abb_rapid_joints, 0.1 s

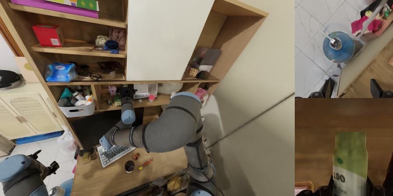R joints -48 -125 -103 53 45 -4, 726 -84 561, 100 -6 7, -6 -100 0, 47. L joints -56 -87 -153 -21 92 -11, 334 379 222, 12 12 -98, 70 -71 0, 65. Camera 76 0 971, 72 -33 -61, -29 -94 15
T_ROB_R: MoveAbsJ [-47.8,-124.7,-102.7,53.1,44.8,-4.5], vmax, fine, tool0;
T_ROB_R: g_MoveTo 47.0;
T_ROB_L: MoveAbsJ [-56.1,-86.6,-152.8,-20.6,91.9,-11.1], vmax, fine, tool0;
T_ROB_L: g_MoveTo 64.6;

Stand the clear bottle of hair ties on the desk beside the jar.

T_ROB_R: MoveAbsJ [-47.1,-122.6,-107.0,55.3,44.6,-4.5], vmax, fine, tool0;
T_ROB_R: g_MoveTo 7.1;
T_ROB_L: g_MoveTo 63.9;
